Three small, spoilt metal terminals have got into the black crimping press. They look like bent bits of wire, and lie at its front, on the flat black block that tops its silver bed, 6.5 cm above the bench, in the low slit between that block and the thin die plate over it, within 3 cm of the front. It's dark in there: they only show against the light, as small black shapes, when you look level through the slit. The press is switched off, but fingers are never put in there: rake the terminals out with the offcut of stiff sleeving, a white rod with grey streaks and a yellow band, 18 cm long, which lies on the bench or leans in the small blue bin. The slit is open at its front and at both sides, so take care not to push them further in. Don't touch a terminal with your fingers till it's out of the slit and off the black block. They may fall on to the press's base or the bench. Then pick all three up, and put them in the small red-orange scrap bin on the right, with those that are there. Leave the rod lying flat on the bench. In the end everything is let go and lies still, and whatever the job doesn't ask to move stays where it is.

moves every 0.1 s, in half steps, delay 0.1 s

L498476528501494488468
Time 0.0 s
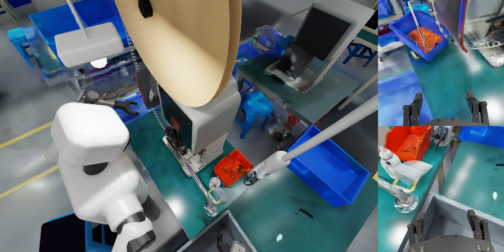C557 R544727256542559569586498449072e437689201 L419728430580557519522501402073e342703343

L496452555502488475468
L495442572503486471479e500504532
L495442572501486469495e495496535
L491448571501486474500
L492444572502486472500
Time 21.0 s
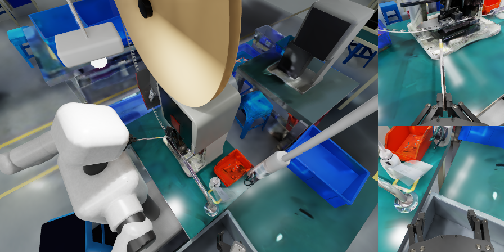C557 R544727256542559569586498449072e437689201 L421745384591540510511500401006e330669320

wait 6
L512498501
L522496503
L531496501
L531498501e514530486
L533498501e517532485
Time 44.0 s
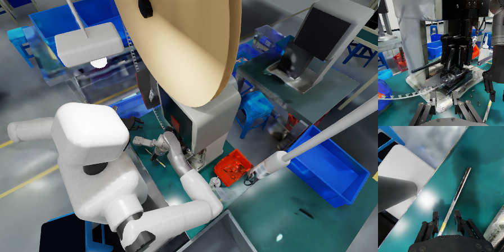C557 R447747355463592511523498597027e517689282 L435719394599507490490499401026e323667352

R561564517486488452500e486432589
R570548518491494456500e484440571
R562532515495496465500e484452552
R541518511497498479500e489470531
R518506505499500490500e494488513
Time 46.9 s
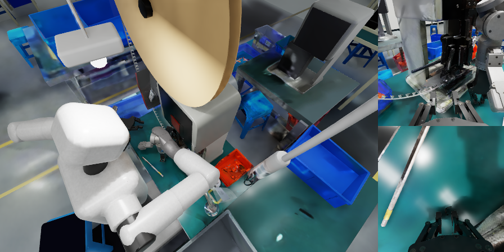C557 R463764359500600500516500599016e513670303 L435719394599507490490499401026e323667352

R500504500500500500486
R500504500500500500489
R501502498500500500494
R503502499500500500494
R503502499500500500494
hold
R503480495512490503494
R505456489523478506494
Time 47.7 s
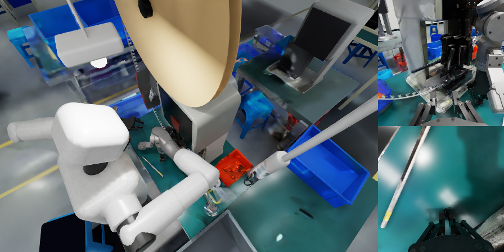C557 R463764359500600502514498599007e514670302 L435719394599507490490499401026e323667352

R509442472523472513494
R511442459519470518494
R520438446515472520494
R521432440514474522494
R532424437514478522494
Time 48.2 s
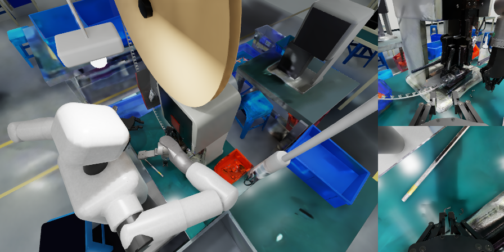C557 R465750349483597516491482598007e527663281 L435719394599507490490499401026e323667352

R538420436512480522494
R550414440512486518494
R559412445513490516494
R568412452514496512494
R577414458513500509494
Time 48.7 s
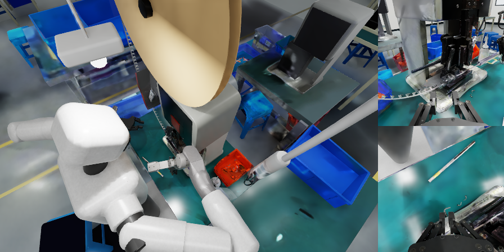C557 R475729333462590522480469593007e532654248 L435719394599507490490499401026e323667352

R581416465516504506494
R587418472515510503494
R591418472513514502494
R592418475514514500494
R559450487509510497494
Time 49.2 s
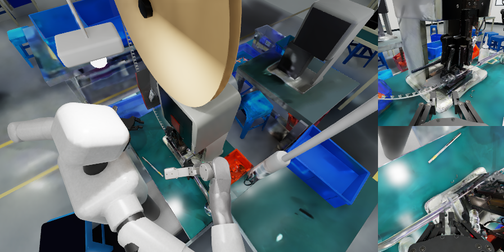C557 R495708324459585534487457589007e524648223 L435719394599507490490499401026e323667352

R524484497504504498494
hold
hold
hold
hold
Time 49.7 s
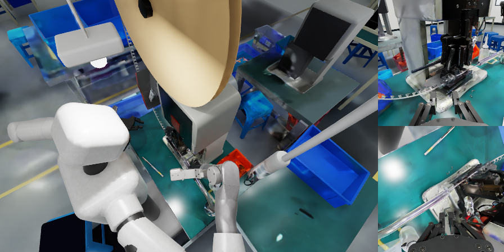C557 R500704323461584538489455588007e522648219 L435719394599507490490499401026e323667352

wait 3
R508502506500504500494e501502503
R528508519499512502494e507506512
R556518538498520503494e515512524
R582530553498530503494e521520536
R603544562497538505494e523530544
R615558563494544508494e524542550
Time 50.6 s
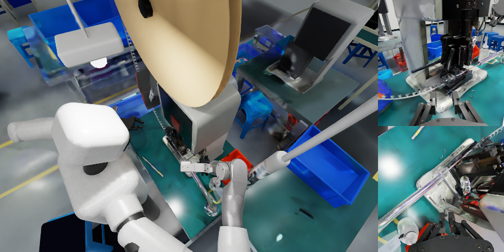C557 R514709331467584543505456590007e525651224 L435719394599507490490499401026e323667352

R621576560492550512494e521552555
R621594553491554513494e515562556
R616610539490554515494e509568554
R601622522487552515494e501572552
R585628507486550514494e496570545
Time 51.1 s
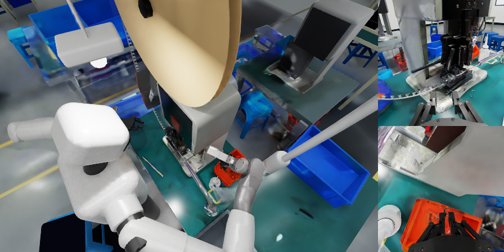C557 R545730343480585549549466580007e528664237 L435719394599507490490499401026e323667352

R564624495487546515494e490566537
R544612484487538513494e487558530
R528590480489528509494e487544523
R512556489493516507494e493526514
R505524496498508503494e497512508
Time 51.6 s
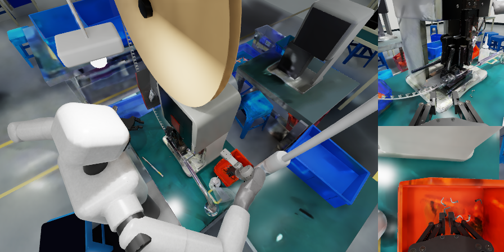C557 R558757340487589544576480562007e527678245 L435719394599507490490499401026e323667352

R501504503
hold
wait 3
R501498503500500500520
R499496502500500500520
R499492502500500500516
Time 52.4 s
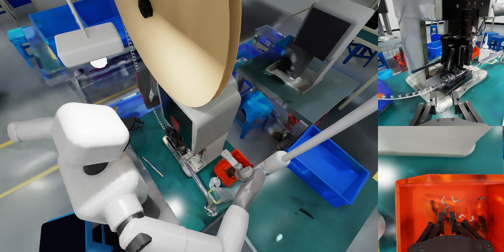C557 R559758340487589544577481561016e526679245 L435719394599507490490499401026e323667352

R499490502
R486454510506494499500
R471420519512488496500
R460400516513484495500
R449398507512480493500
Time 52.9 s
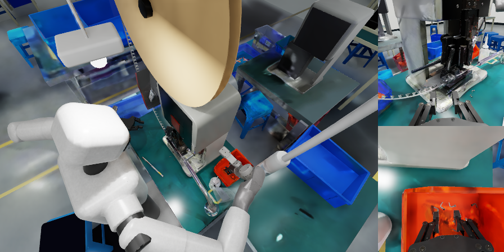C557 R554748343486587548574477564025e526676241 L435719394599507490490499401026e323667352

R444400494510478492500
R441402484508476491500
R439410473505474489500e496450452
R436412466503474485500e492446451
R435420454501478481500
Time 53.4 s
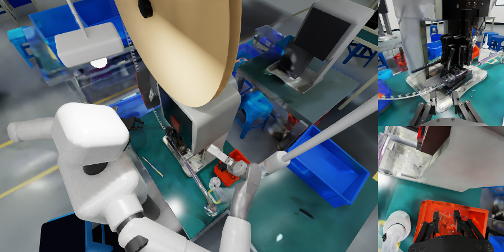C557 R539724339482584551557467575025e525667230 L435719394599507490490499401026e323667352

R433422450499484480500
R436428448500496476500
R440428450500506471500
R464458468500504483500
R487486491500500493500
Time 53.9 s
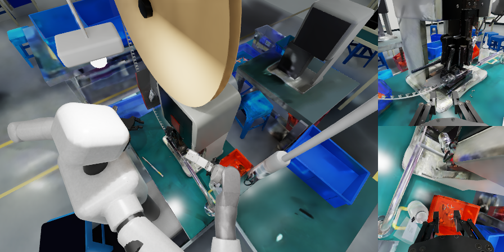C557 R524706327495587549546458578025e520657216 L435719394599507490490499401026e323667352

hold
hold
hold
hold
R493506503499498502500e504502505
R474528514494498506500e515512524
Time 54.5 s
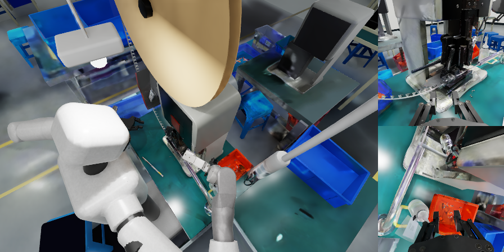C557 R523705327497587549546458578025e520657216 L435719394599507490490499401026e323667352

R445556528487496513500e530524549
R412580535480492518500e537536573
R389592536478490519500e538544591
R369598530474488517500e533550604
R357596519473486515500e525552613
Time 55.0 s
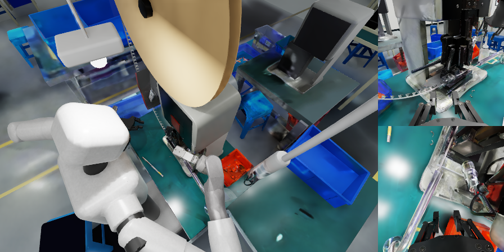C557 R505722334486592536546474585025e526664231 L435719394599507490490499401026e323667352

R352586509472484513500e514552615
R362574501474484509500e504548609
R378558495479486505500e494542595
R407542491486488503500e491532571
R441524491492492502500e493518543
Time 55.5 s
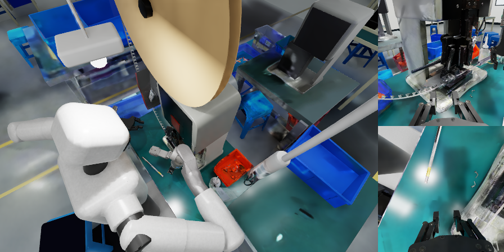C557 R473740336476596515538495593025e529675256 L435719394599507490490499401026e323667352

R476510496e497508519
R493502500
hold
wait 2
R497506505498496499500e498500513
R491518520497486493500e497498544
